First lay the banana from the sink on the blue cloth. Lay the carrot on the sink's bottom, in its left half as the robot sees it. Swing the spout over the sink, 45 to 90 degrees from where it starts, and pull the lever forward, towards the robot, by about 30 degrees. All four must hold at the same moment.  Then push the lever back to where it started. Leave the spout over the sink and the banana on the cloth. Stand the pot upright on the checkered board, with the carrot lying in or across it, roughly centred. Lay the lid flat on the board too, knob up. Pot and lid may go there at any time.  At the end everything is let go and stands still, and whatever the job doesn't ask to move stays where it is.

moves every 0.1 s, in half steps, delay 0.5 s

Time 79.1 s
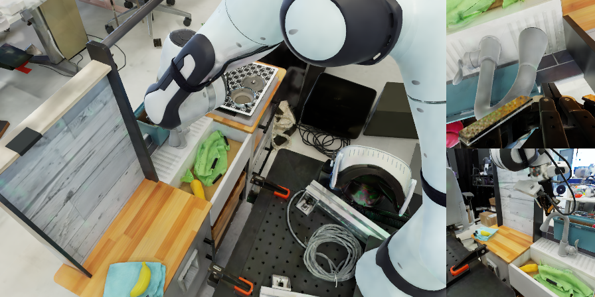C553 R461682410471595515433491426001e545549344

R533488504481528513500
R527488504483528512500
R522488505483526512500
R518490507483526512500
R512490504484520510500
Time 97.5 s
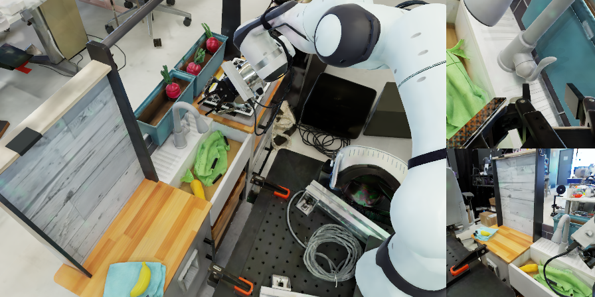C553 R488701446424561477440449561040e572583378

R577492424541468472500
R575494417541466469500
R569496406536466465500
R564498400535464464500
R556500391533464462500
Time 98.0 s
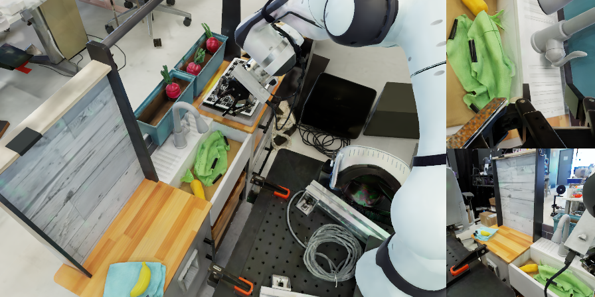C553 R501700442438577482424447537040e572569374

R551502384533464462500
R542506382533464462510
R537508385533464462510
R526508392533462462507
R518508399532462464500
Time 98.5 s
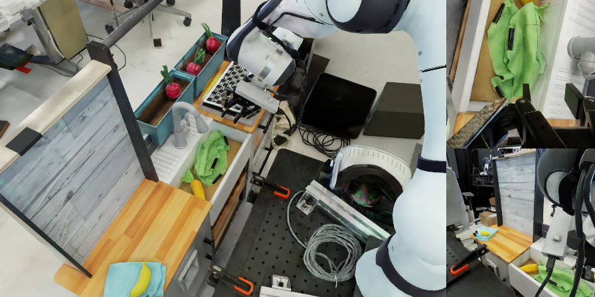C553 R508702432456589491410457511040e566559366

R502510406524470473500
R487514412517476483500
R474516424512480489500
R468522438508482491500
R461528450506484492500
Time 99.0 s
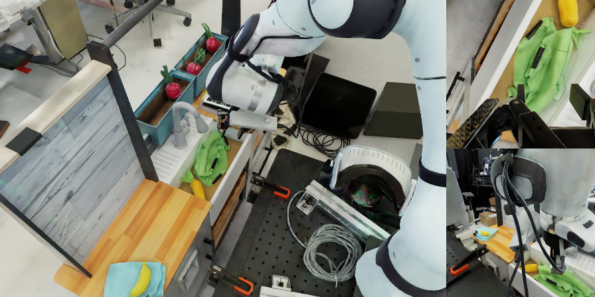C553 R509706416477597502404478485050e556553357

R452532458508484494500
R443536466507486495500
R440538472508486496500
R461532481505490497500
R469532485505490497500
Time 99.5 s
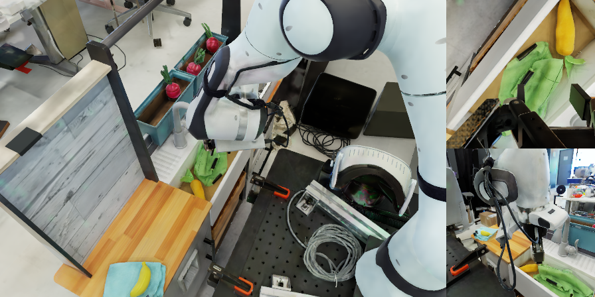C553 R499709402483598506405486472050e545554349

R476532488505490497500
R478530489505490497500
R483528489505492497500
R492530491504494498500
R502530494
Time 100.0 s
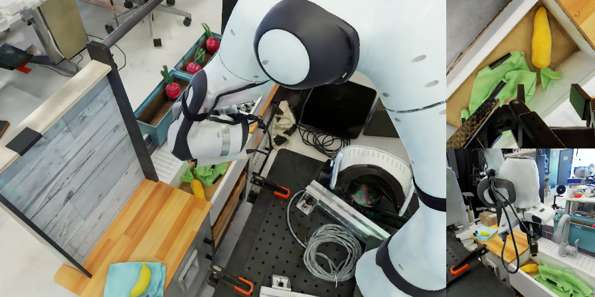C553 R486714396484598507407487465050e537559345

R508530496
R510528498
R510526498
R508524496
R507522495
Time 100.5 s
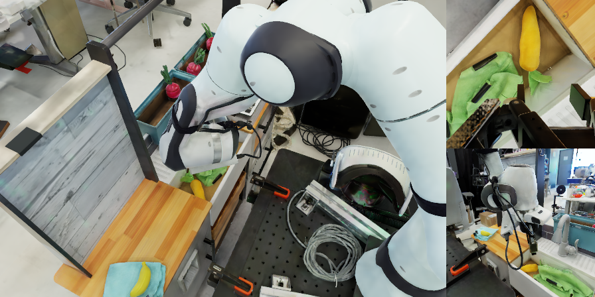C553 R481718395484598508408488462050e533564344

R508516494
R508512494
R509508492
R509506492
R509504492
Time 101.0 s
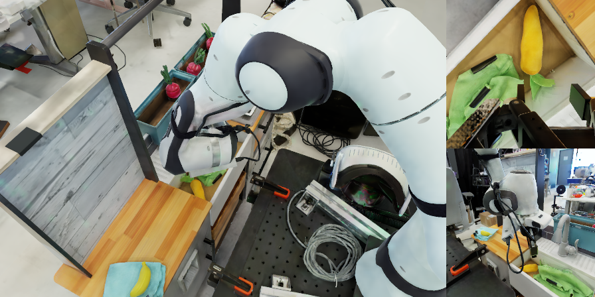C553 R481722395485599508408489462050e531567344

R509504492
R510504490
R510502490
R511500493
R510496498
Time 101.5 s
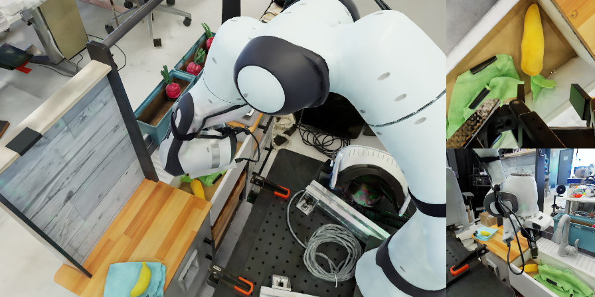C553 R481723396485598508408489462050e531569345

R507494498
R504494498
R501492498
R500492497
R500492497
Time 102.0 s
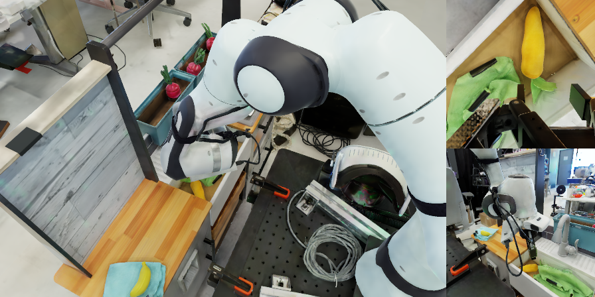C553 R482725395485598509408489461050e531569345

R500494497
R501496498
hold
hold
hold
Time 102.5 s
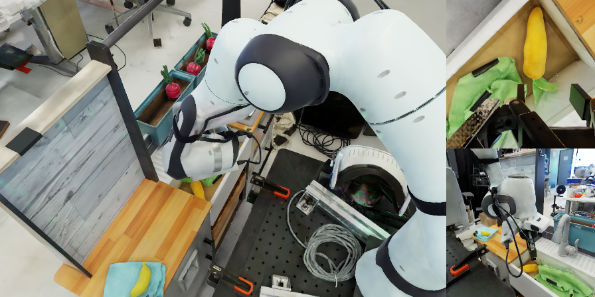C553 R482724395484598509409489461050e532569345

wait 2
R499522502502502501500
R497542500503502505500
R496566502505502507500
R498586506508502509500
R494596513506504508500
R488594518505502507500
R482580522505502504500
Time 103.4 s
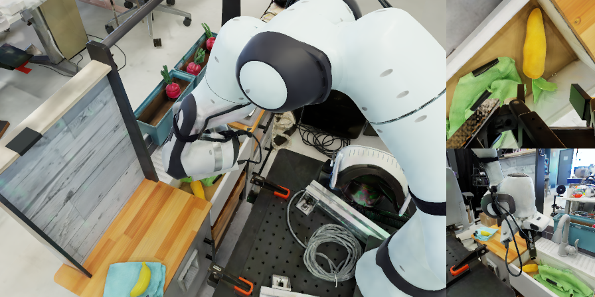C553 R482724394484598509409489460050e532570346

R478568521
R476558519
R479552516
R482546516
R483542515
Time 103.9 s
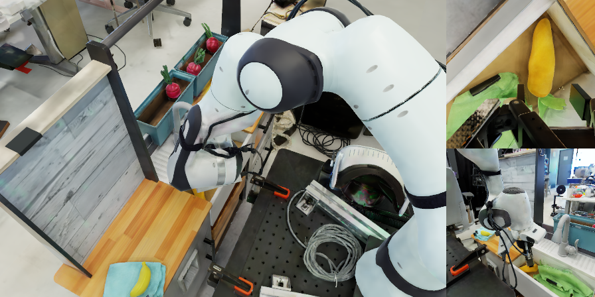C553 R484736393482598510409487461050e533578352

R484540513
R486540514
R487540513
R487536513
R488530511
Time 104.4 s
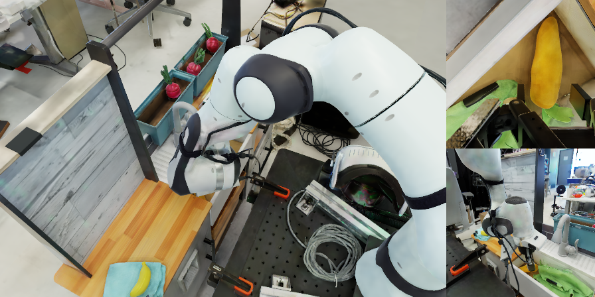C553 R482742394481598510409487461050e532585353

R488526511
R488522511
R490520510
R490520510
R492518506
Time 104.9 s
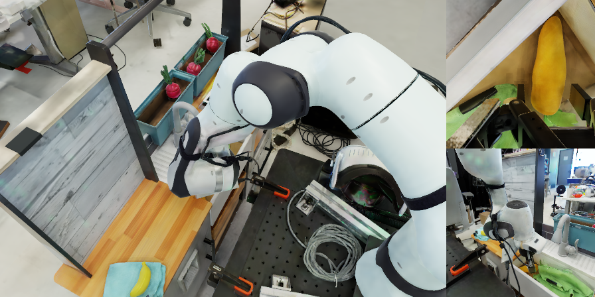C553 R482745394481598510409486461050e532588353

R493514505
R495508503
R497502503
hold
R502496501
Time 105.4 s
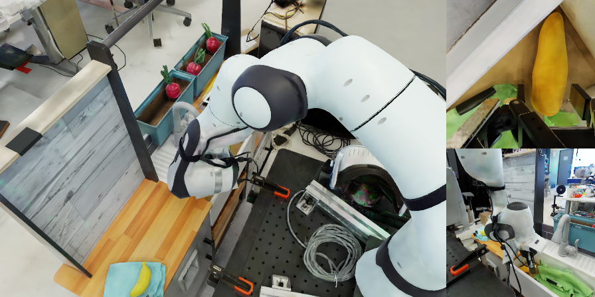C553 R481747395481597512409486461050e531590353

R503496500
R504496498
R504496498
R504496498
R504496498
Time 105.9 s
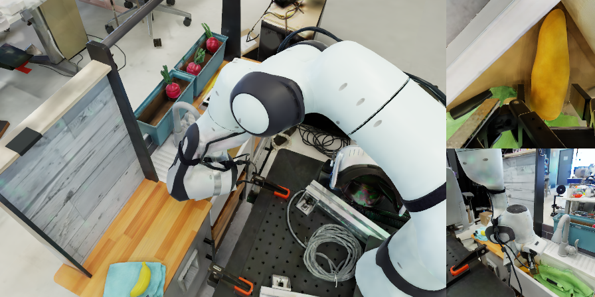C553 R480748395480597513409486461050e531593353

R504496498
R504496498
R504496498
R504496498
R504496498
R504496498
R503498497
R503498497
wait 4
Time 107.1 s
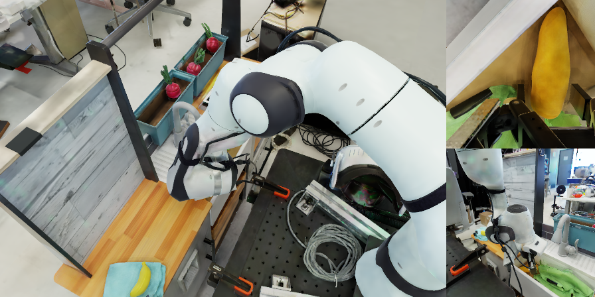C553 R480748396480597513409487461050e531592353

hold
R500500500499500502460
R500500500499500502460
R500500500499500502460
R500500500499500502463
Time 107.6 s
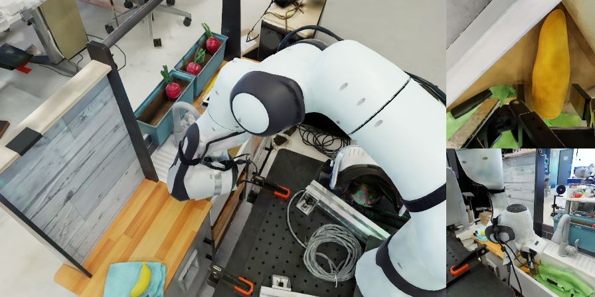C553 R481748395480597513409487461050e531592353

R500500500499500502472
R500500500499500502475
R498500499499500502475
R497500497499500502475
hold
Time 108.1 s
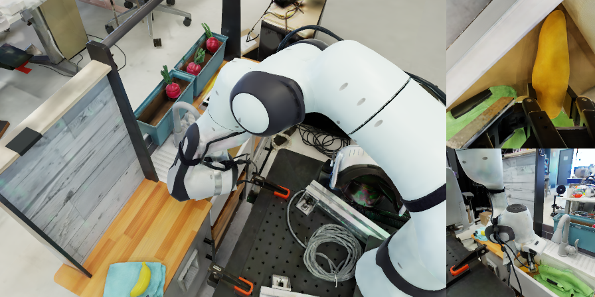C553 R481748395480597513409487461025e531592353

hold
hold
hold
R502476501
R502450501
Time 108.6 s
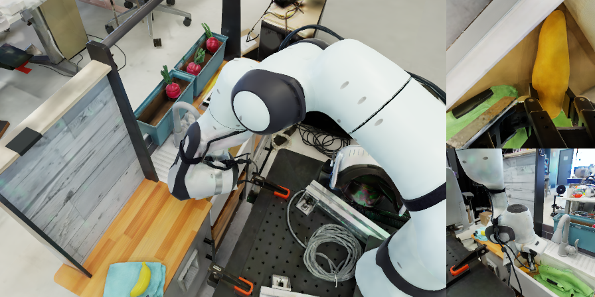C553 R481748395480597512409486462025e532592354

R502422501
R503404500
R504394498
R509392495
R513394493
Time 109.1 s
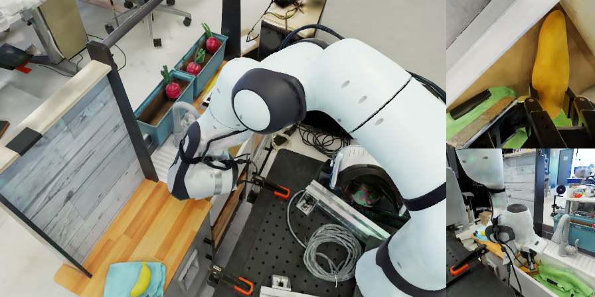C553 R480747395480597512409486461025e532589353

R516394493498504496490
R516402493498504496490
R513408493498504496490
R511436493498506496490
R508462494498506496490
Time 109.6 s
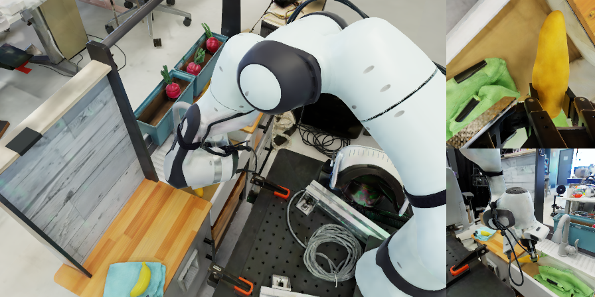C553 R478729396478597512410485459025e534576351

R507484495500506497490
R505496497500506497490
R503500500500506497490
R500498503501506498490
R496496502
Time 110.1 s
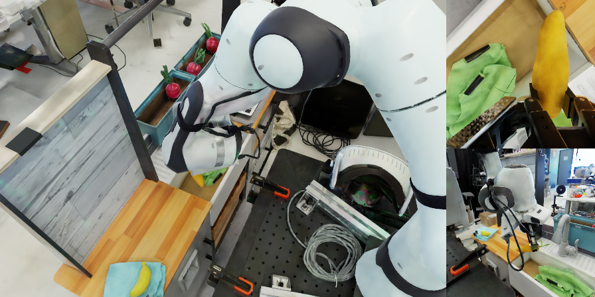C553 R480715396479597511410485459025e536563347

R494496501
R495498503
R496498505
R499500504
hold
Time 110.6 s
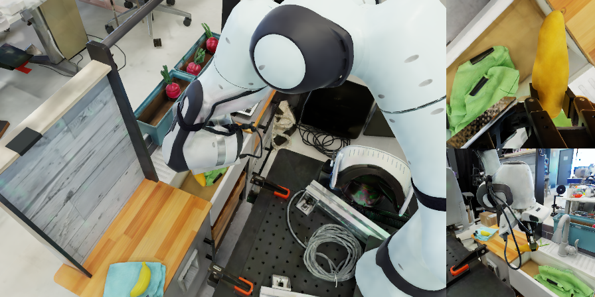C553 R481715395480597512409486461025e536561346

hold
hold
hold
R520494514
R541488526497500500490
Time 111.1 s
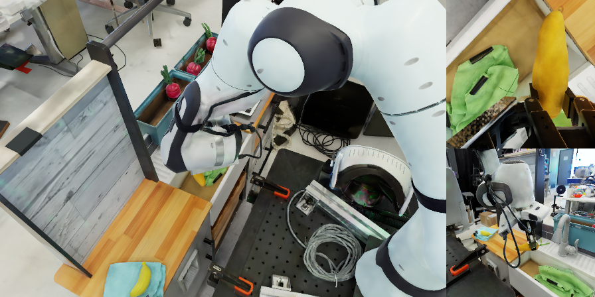C553 R481714395480597512409486461025e536561345

R565480537496500499490
R582474541494498498490
R591468540494496498490
R592466536494494498490
R586464534494492498490
R580466534494492498490
R575468541494492498490
R573470547494492498490
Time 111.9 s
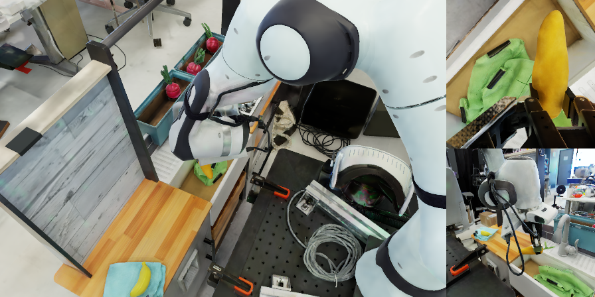C553 R490712403482598511408487464025e541559349

R569472558495492496490
R562474566495492496490
R551476577495492496490
R540480584495494496490
R532484591497494497490
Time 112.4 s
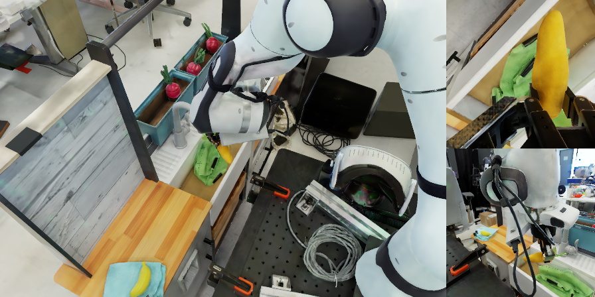C553 R505707413482598507407486465025e549554353

R528488595497494497490
R523494599497494497490
R522502603495492496490
R519508606497494495490
R517510609497494495490
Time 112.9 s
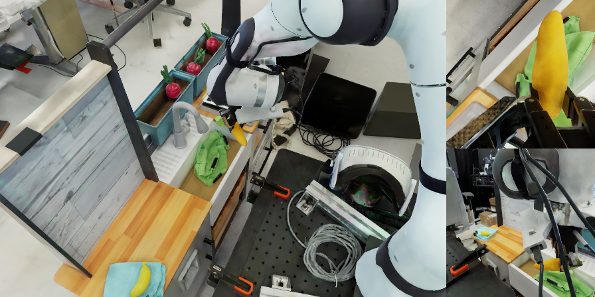C553 R515701427484599503407486465025e555552356

R514512609497494495490
R510512611497496495490
R509514613497496495490
R510514614498498493490
R511516617498498493490
